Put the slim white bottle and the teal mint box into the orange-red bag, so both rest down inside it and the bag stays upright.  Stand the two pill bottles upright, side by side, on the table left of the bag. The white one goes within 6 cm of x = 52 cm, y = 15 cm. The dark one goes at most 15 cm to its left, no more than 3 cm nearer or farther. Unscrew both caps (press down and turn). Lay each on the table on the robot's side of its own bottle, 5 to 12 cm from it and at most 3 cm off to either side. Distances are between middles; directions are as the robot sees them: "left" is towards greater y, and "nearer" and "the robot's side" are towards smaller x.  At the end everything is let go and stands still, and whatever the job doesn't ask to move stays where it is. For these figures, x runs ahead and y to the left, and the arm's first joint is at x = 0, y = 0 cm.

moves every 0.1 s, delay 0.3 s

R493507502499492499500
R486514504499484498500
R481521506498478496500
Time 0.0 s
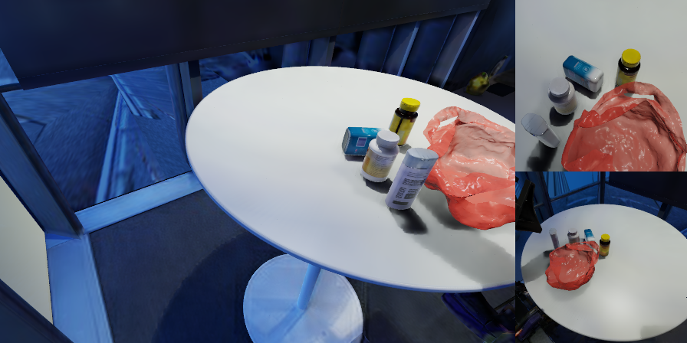C540 R604530330464567565587499549074

R479530506495474494500
R478533505495473494493
R477529506496472496493
R476525506497472496500
R477524506498471497500
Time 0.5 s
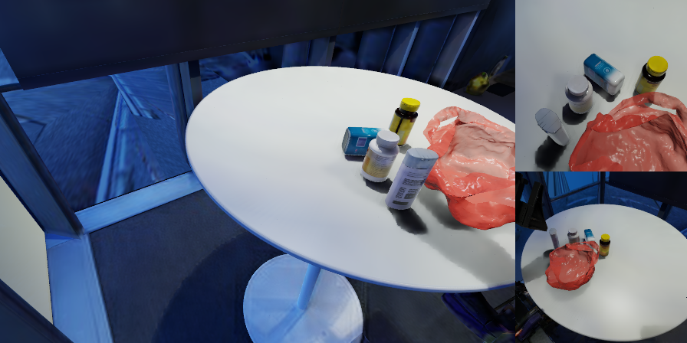C540 R598536332453570554573497568068

R477526505498471496495
R478527504497471496495
R485521503497479497500
R486520502497481498500
R487519501498482498500
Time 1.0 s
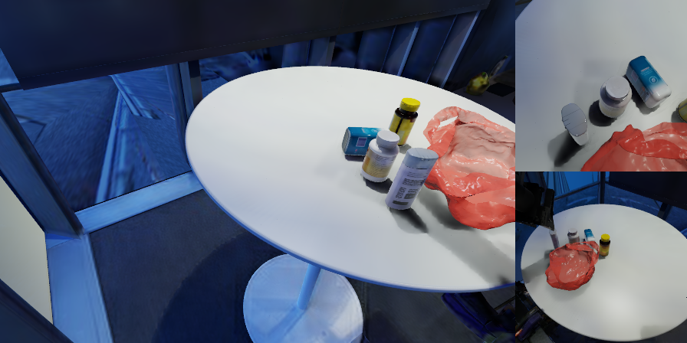C540 R589544335441573533546497589060

R487520503498483498500
R492519500497487497500
R493517500497489497496
R493515500497490498500
R492516501497490498500
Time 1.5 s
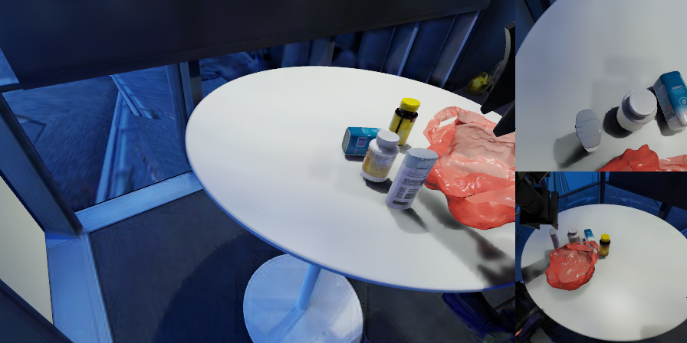C540 R584548337437575520527497596061

R493518500496490498500
R493519500496490498500
R493518500497490498500
R495516499497492498500
R497513498497495498500
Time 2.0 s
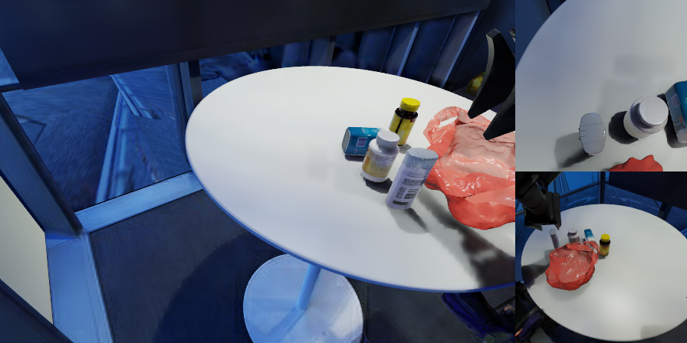C540 R582550338436576512516497599057

R498512498497497498500
R498512498497498498500
R498513497496498498500
R498513497496498498500
R499511497497499498500
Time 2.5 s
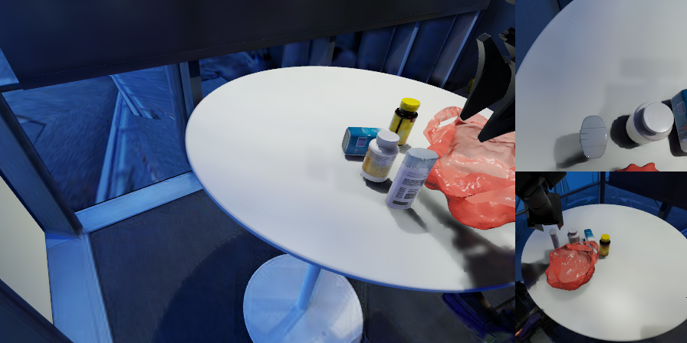C540 R581551339435576510511496599057

R499506497
R499502498
R500502498
hold
hold
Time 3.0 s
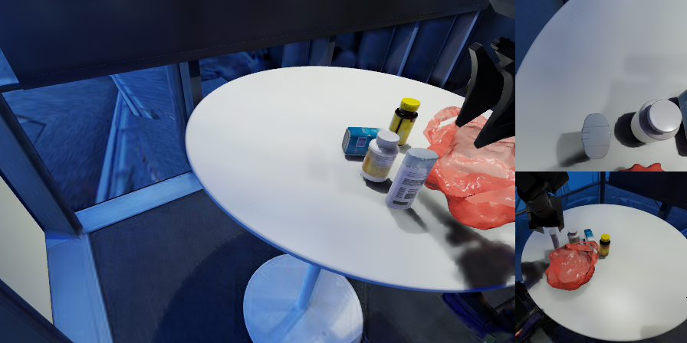C540 R581554338437577507509499600057

hold
hold
hold
hold
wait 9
R490511500
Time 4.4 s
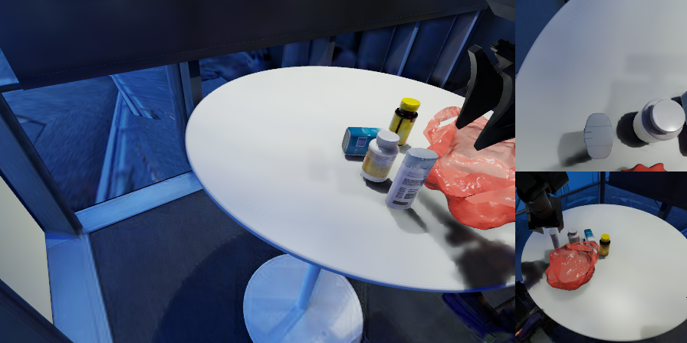C540 R581555337437577506509500600057

R481522500499501500500
R478529498498501499500
R487528497495503498500
R492525498495504497500
R492520501497504498500
R490518502498503499500
R492519500497502498500
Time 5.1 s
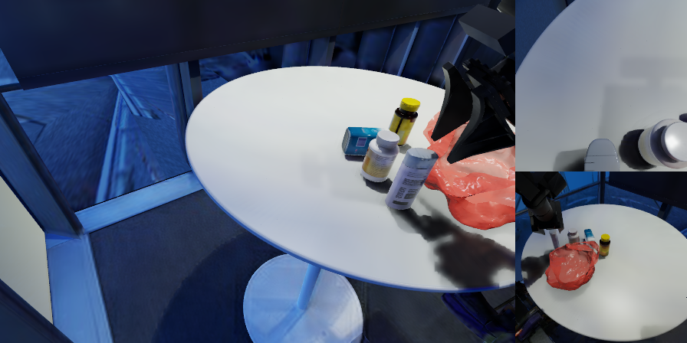C540 R573562337436577506508499600057

R494518500497503498500
R495515500497503498500
R496513500498503499500
R496513501498502499500
R497513501498502498500
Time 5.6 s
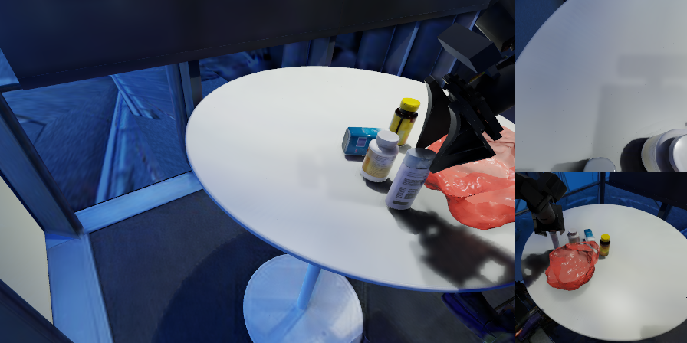C540 R569567338436577506508499600057

R497513500497502498500
R498510501498502499500
R499506501
R500505501498502499500
R501505500498502499500
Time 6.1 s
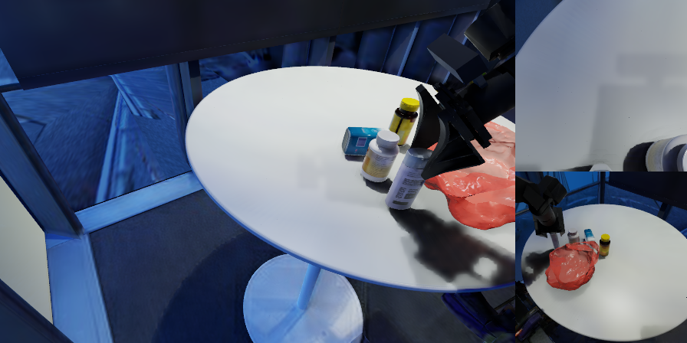C540 R567570338436577506508499600057

R501505501498502499500
R501505500498502499500
R501505501
R501503501
hold
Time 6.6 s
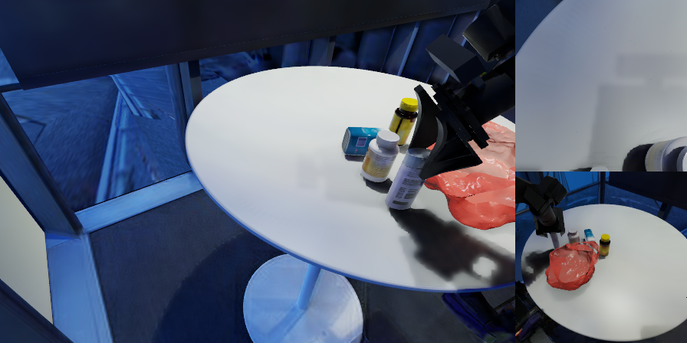C540 R567570338436577506509499600057

hold
hold
hold
R500499501500500500460
R500499501500500500460
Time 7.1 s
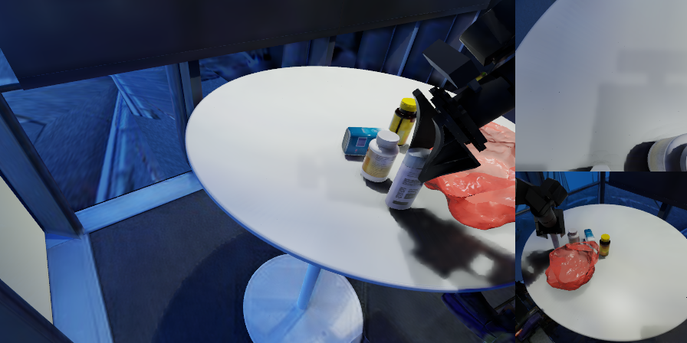C540 R568571338437577506510501600057

R500499501500500500460
R500499501501500500474
R500499501501500500474
R500499501501500500474
R500474501
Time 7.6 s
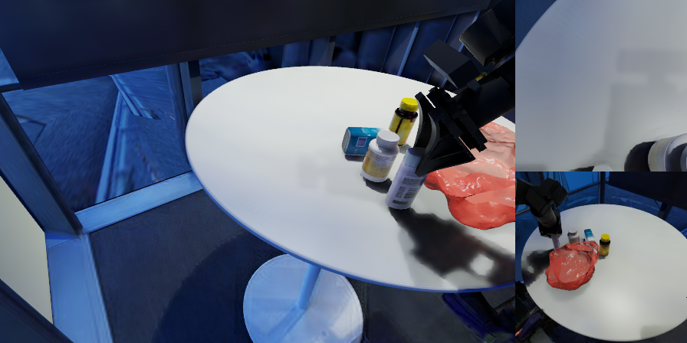C540 R568571338437577506510501599027

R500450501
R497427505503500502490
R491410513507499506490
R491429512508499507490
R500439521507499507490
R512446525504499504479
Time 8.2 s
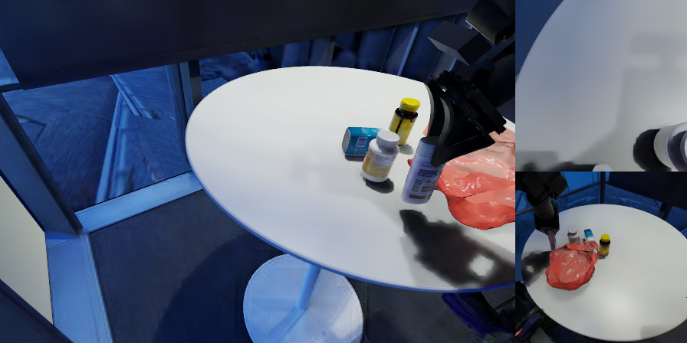C540 R569558336442581501511506599027

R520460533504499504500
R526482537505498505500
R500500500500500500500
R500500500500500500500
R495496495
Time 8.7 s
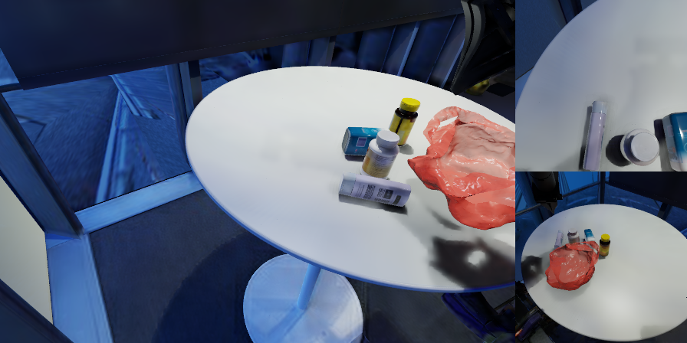C540 R575538346439579508513501599000

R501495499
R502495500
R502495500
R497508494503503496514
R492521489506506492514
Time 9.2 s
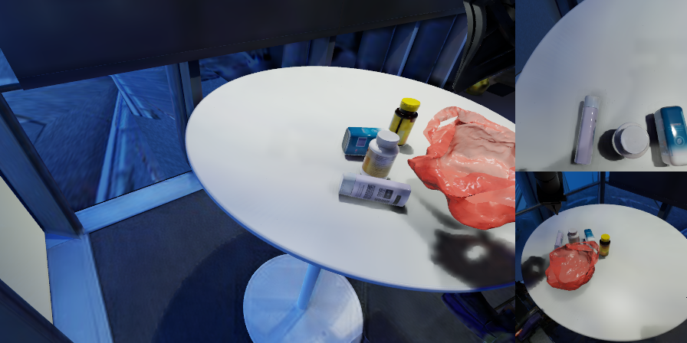C540 R574540346439579507513501599000

R495521487505506491513
R494519480506507489512
R493514484510509489514
R497507488509508491506
R497509486508509491513
R497509490509509491515
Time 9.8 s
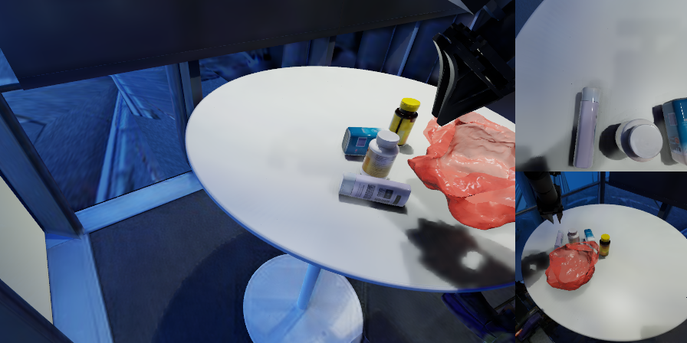C540 R570553343451586515518493598030

R498510489509509491505
R499503492507506494500
R500503494506506495515
R501504496506506496515
R499506494505505496506
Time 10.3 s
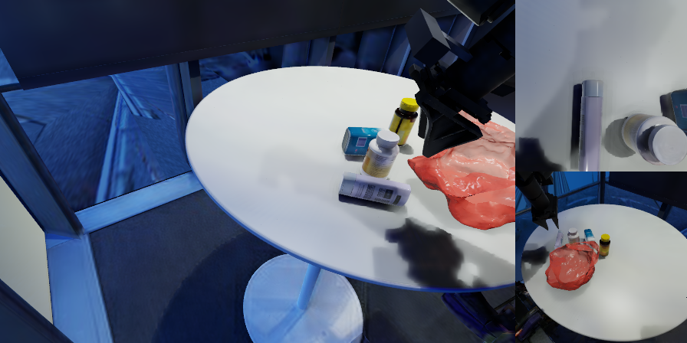C540 R567561338464590524522484596042

R498507491504504496500
R498506493503503497500
R499508494503503496500
R499509494502503496500
R498512493502503496500
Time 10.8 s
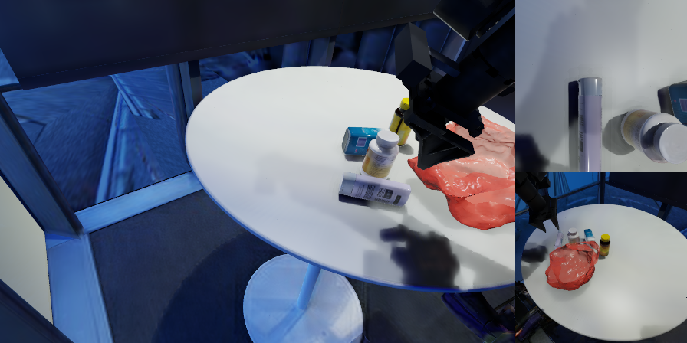C540 R566563337470590531526477594057

R499513493501502497500
R500512494500501497500
R501510496
R501508496
R500507496
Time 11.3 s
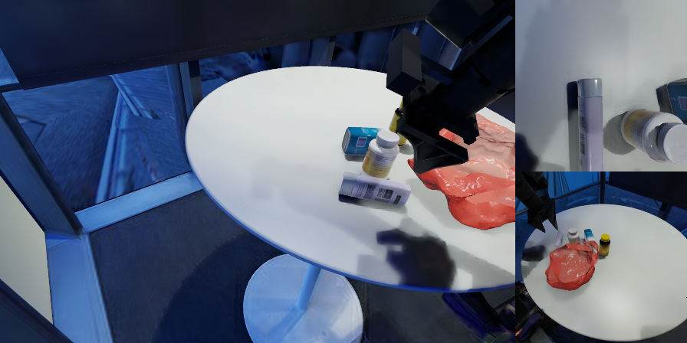C540 R565564336473590535528473592057

R500507495
R500506496
R500505497
R500502499
hold
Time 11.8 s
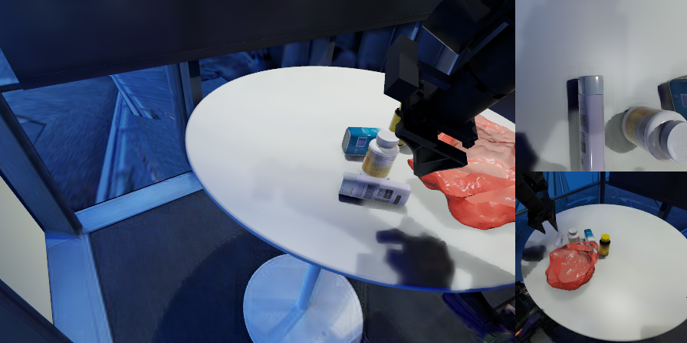C540 R565566335475590535528473592057

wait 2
R495514504
R491528508500499499500
R491537508
R497532504498498497500
R497524504
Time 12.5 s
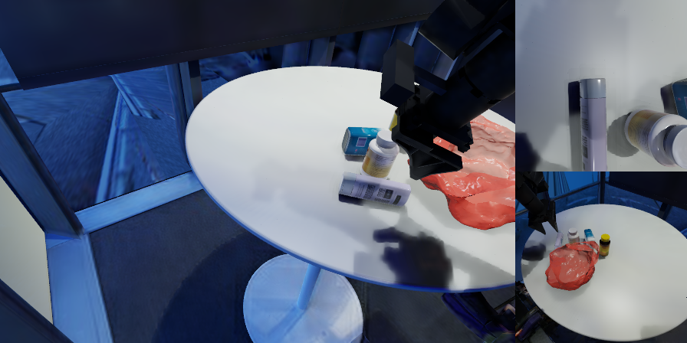C540 R563569337473589536528472592057

R495516507
R494515508
R496515507
R497511507
R496507507
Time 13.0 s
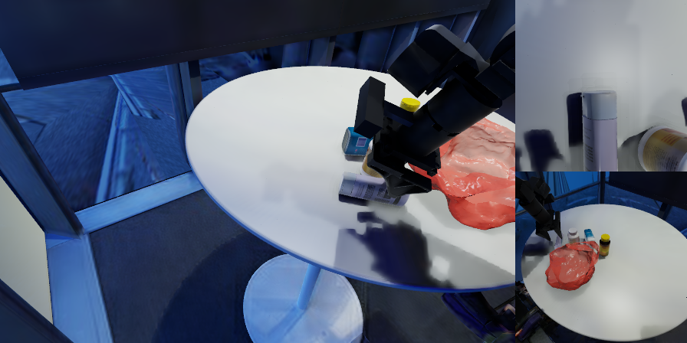C540 R561581339475591534528473592057

R496504508
R496504508
R496503508
R495503509
R496500509
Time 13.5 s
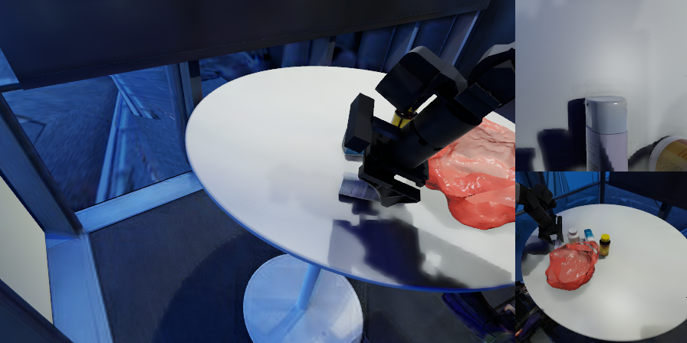C540 R560587339476591533527473592057

R496497508
R495493508
R495492508502498502500
R495492509502498502500
R496492509
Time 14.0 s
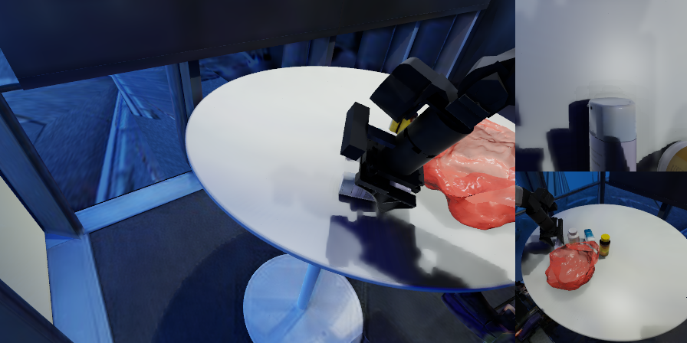C540 R560590339477592532527474593057

R495493507
R495494505
R497496503
R498498501
hold
hold
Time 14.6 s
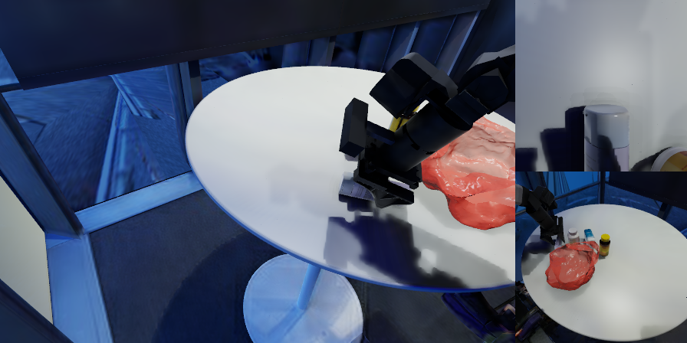C540 R559588341475591534525472593057

hold
R501500501500501500460
R501500501500501500460
R501500501500501500460
R501500500500501500474
R501500500500501500474
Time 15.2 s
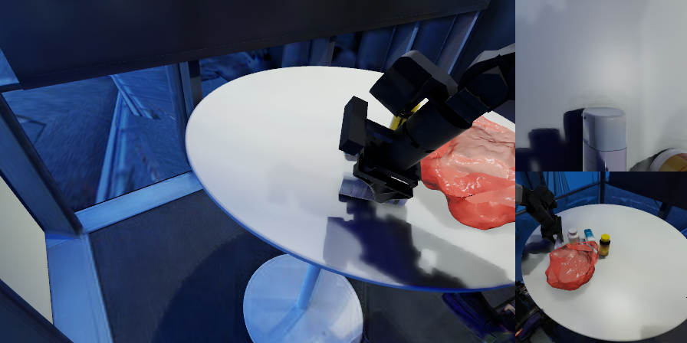C540 R559588341475591534525472593028

R501500500500500500474
R501477500498506501490
R501454500496511502490
R498434503496516506490
R494423506498519510490
R507425504497522510490
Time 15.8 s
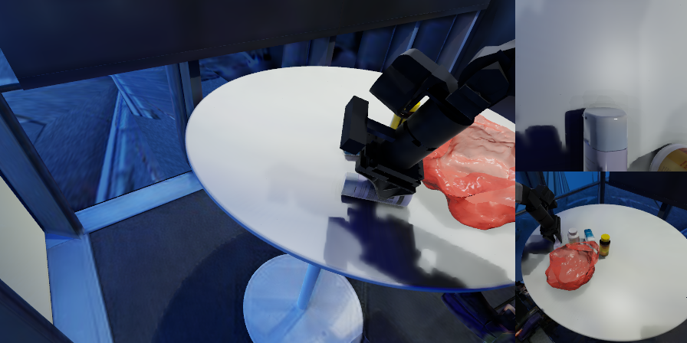C540 R561584339480593530527476593027

R519430501497524510490
R531450500497521510490
R537460499499518510490
R542468496500515509490
R529478493500510506490
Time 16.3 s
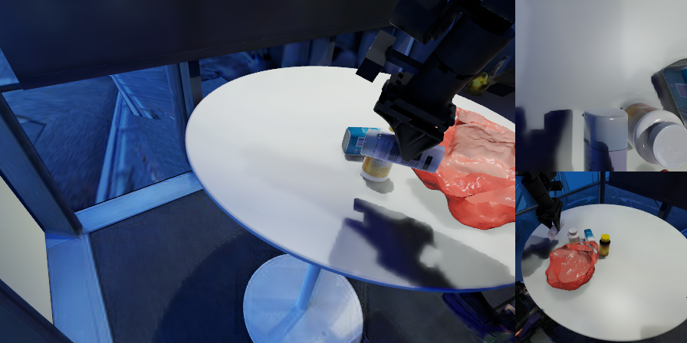C540 R566563341483595528551485585027

R529485495499508505490
R532490498499508505490
R540491499498508505490
R532487500500507504490
R530485503500507504490
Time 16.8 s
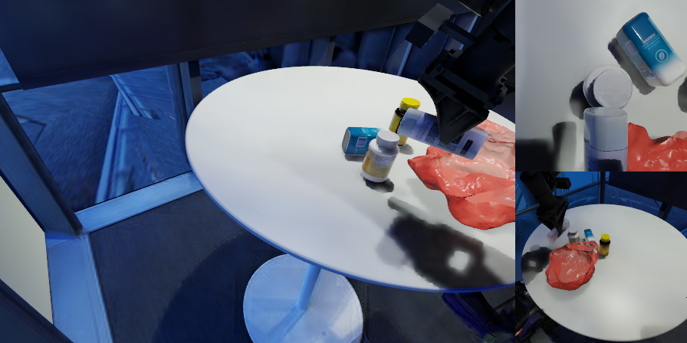C540 R580559342482594528564490576027

R531486504500508505490
R534488504499509505490
R530488503500508504490
R525487503500506504490
R519487500501504504490
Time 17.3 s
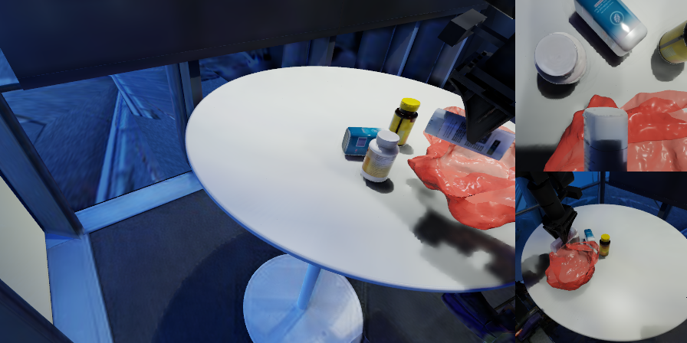C540 R595560346483595526574495567027

R516487499501503504490
R515488499501503503490
R514487498501502503490
R511488497
R509488496501500502490
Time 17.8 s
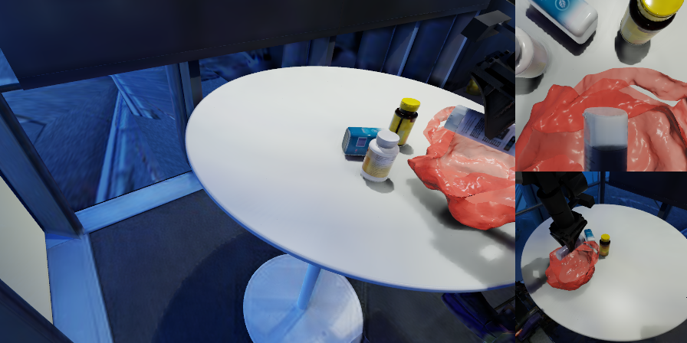C540 R604560351483595526580498560027

R509488496501500502490
R509488496501501502490
R509488497
R506488496
R503488495
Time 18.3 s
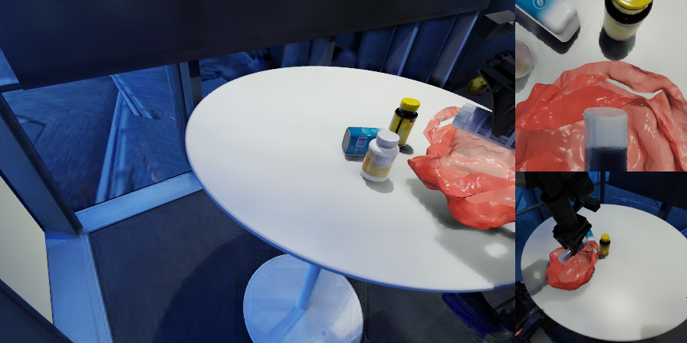C540 R608560352482595526582500557027

R501488494
R501488494
R501488495
R501490496
R501496496
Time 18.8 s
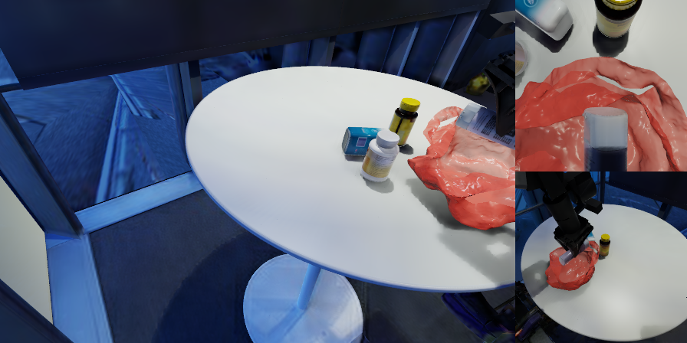C540 R609560352482595526582500557027

R501502497
R500505498
R500503499
R500503500
R500503500
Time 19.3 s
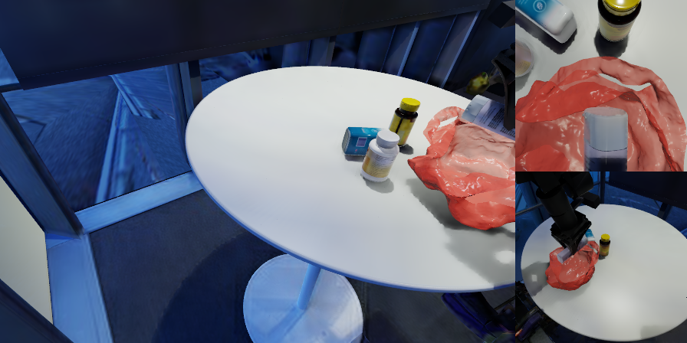C540 R609557351481594528582500557027

R500503500
R500503500
R500503500
R500502500
R499502500
R499502500
R500502500
R500502500
R499502500
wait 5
R505516502
R509530503
R511536502
R510538501
R505538502
R502538500
R502528498
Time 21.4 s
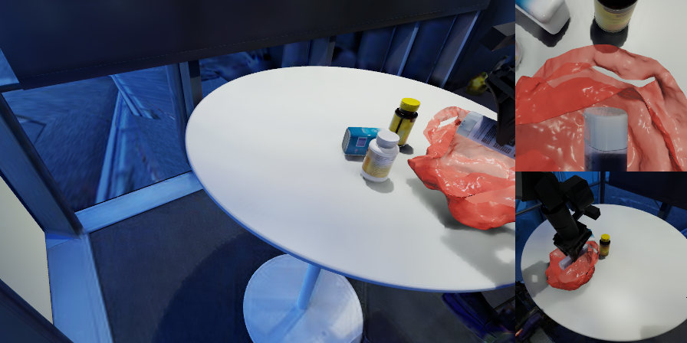C540 R611567352481594528582499557027

R499522498
R496517500
R495517500
R496518498
R496516498
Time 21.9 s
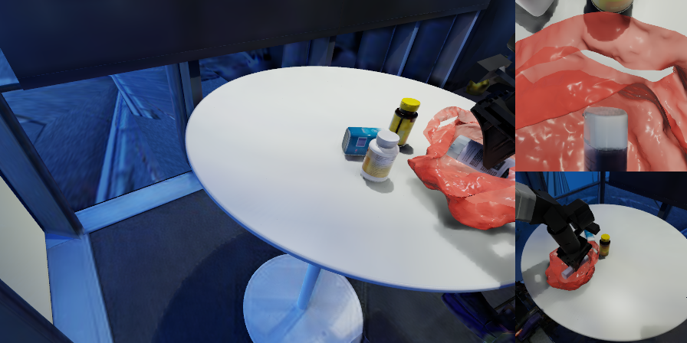C540 R612578352481594528582499557027

R495513498
R494511498
R493511498
R493511498
R494510498
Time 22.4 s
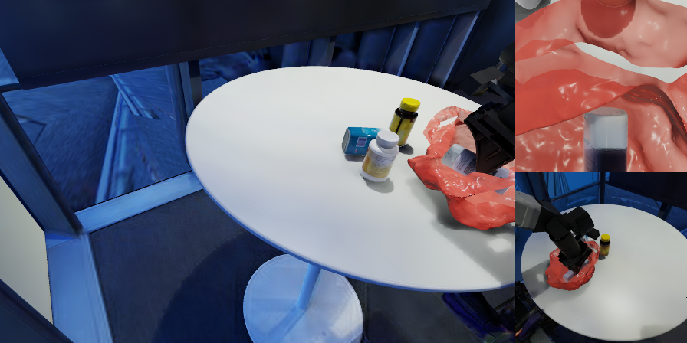C540 R611583351481594528582499557027

R496507498
R496505499
R496503500
R496503500
R496503500
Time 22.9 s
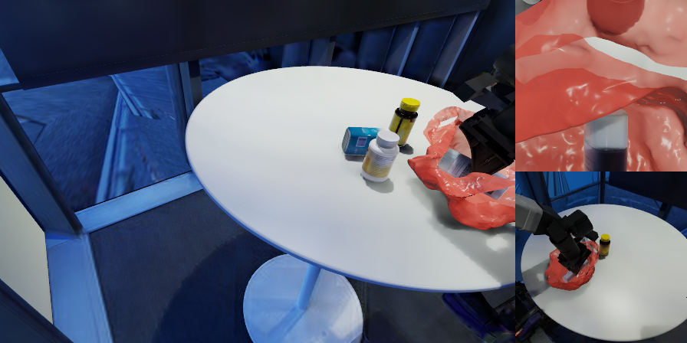C540 R611586351481594527582500558027

R496503500
R497503500
hold
hold
hold
hold
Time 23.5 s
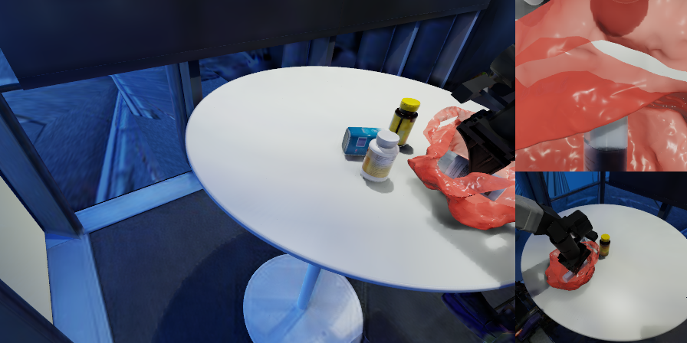C540 R609587351481594527582500557027

R500499500500500500517
R500499500500500500517
R500499500500500500516
hold
hold
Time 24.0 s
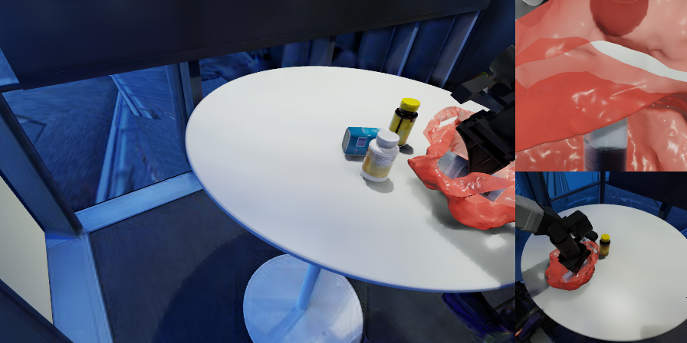C540 R609587351481594527582500557044

hold
hold
hold
R498476500502501501500
R496453500504502502500
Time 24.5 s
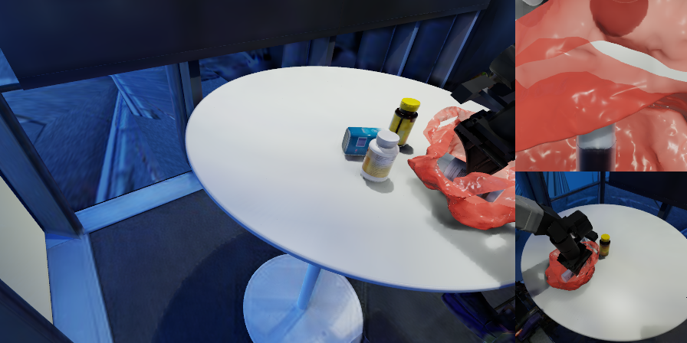C540 R609587351481594527582500557042

R482434504507503504505
R467417514513503507505
R471432517514503506508
R471450511511503505506
R473467505507504503500
R466471503506504502500
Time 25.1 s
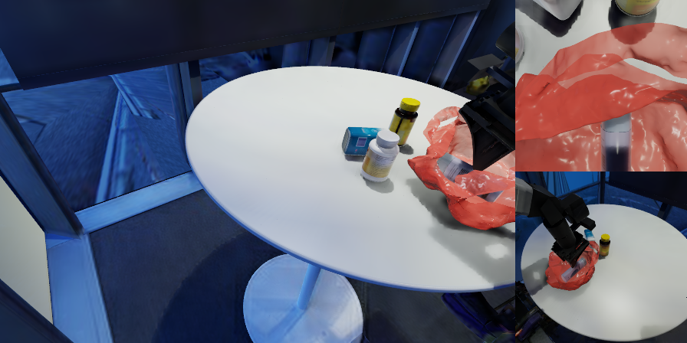C540 R602571350479593529582501557049

R473476505505503502500
R472479505504504502507
R472485505503505501507
R467486505503504501500
R472487503503503501500
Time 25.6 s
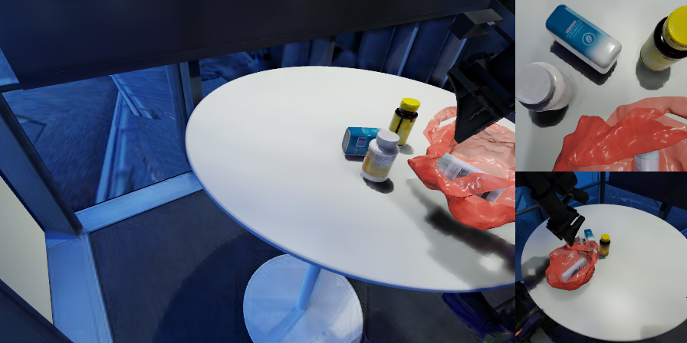C540 R590560350476590535583501556056

R477488504503504501506
R482488505503504501506
R483489506503504501500
R485491505503503500500
R488493504502503500500
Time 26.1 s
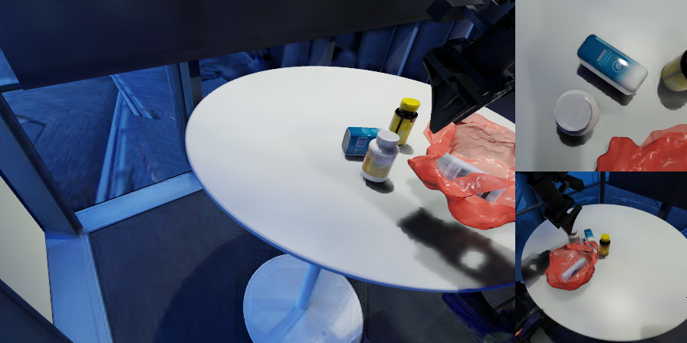C540 R578556350475589538584501554067

R491494504502503500500
R492494505
R492494505
R492494504
R492494504
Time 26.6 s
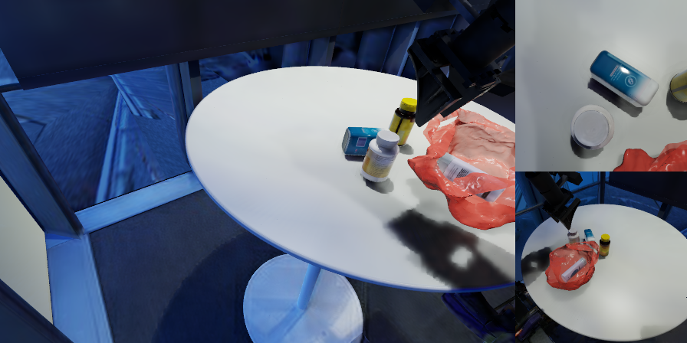C540 R572554350475588540585500552066

R495495504
R497497504
R500498504
R500498503
R500498504
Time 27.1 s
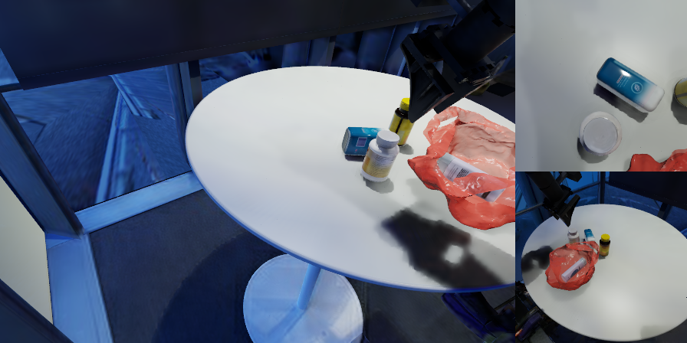C540 R570553351475588541585500552066

R500498503
R500498503
R500499502
hold
hold
hold
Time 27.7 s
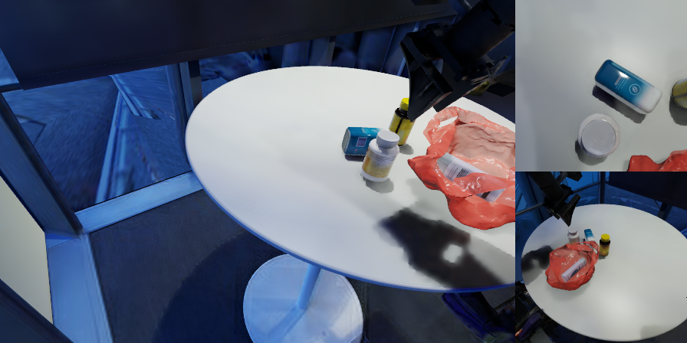C540 R570552351476588542586500551066

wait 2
R495513506
R491525512
R489533515501500501500
R493527510
R497523507
R499523505
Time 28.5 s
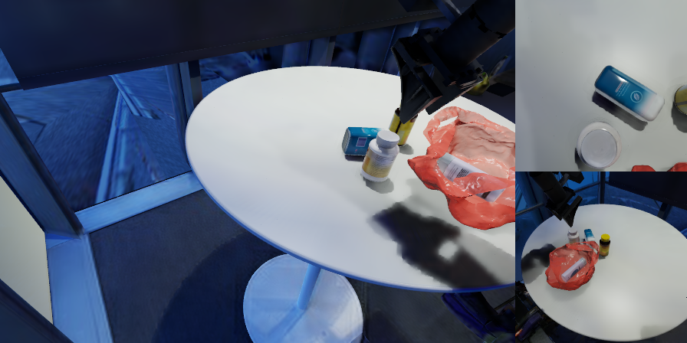C540 R567558355475587543586500551066

R499526505498500498500
R501526504497500498500
R501521504
R500514505
R500511505
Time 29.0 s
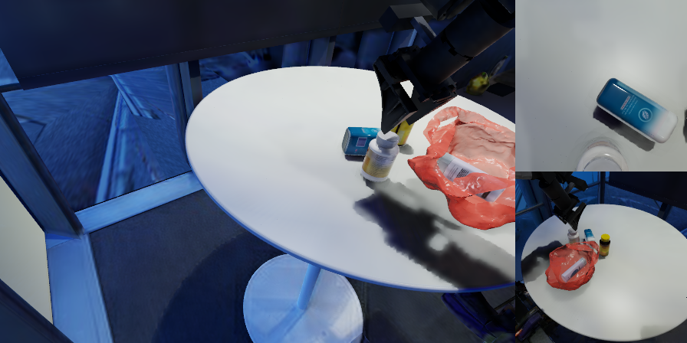C540 R564565358475587543586500551066

R501512505
R500513506
R500511505
R500507505
R501502504
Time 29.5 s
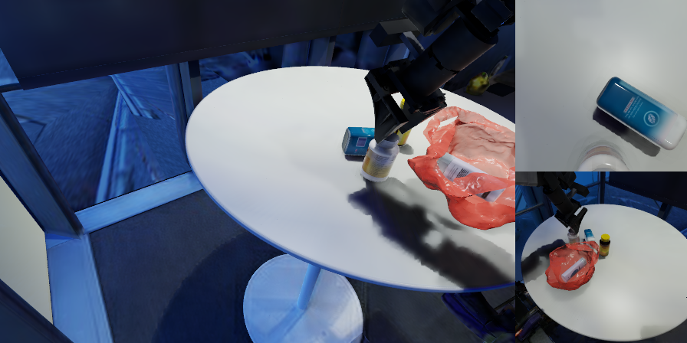C540 R563569359475587542586499551066

R501500504
R501500504
R501500504
R501501502
hold
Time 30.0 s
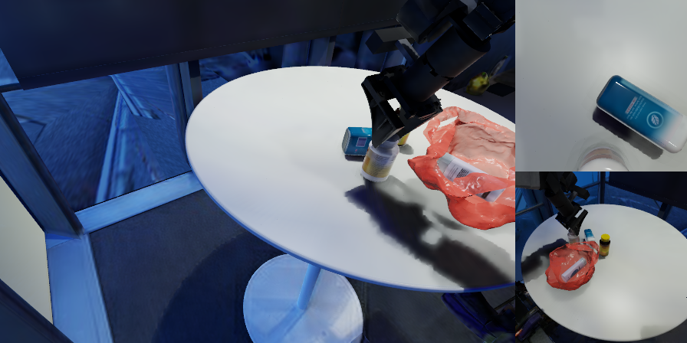C540 R563571359475587542586499551066

hold
hold
hold
R502501500
R502501500
